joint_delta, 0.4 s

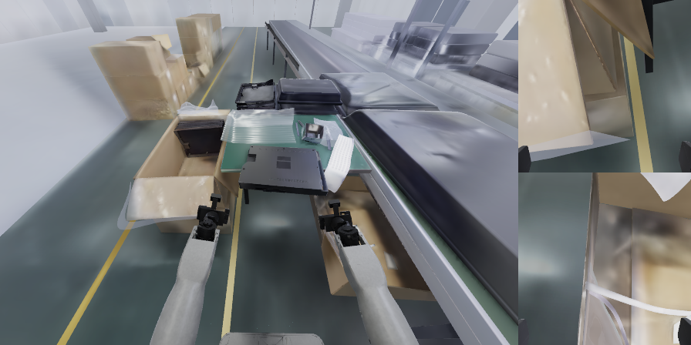R joints 6 -10 3 96 2 -38 -1, 594 -280 -83, 79 -9 -61, 5 -98 21, 89. L joints -5 10 -3 -97 -2 38 -2, 608 274 -61, 81 10 -57, -4 -97 -22, 89. Torso joints -380. Base. Camera 158 58 656, 70 1 -72, 1 -100 0

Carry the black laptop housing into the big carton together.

R509423585505615601466500 L500548371503365417448499
